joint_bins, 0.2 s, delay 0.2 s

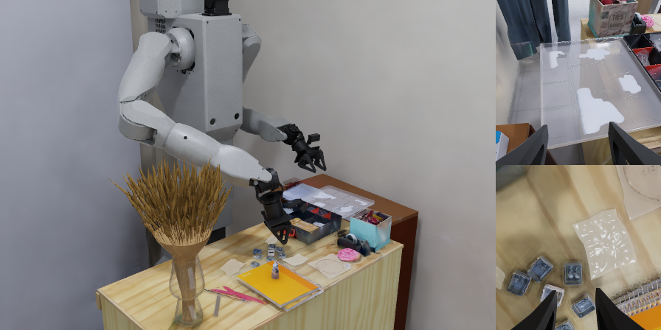R joints -64 -43 89 76 -34 -44 39, 657 -194 67, 11 24 -96, 90 -44 0, 31. L joints -36 11 4 -126 9 26 6, 410 249 123, 89 -13 -44, -14 -99 1, 51. Torso joints -85. Base. Camera 1763 -1296 884, -71 62 -34, 66 75 0

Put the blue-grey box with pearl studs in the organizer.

129 129 128 127 128 129 128 93 128 128 128 128 128 128 128 142 128 128 128 128
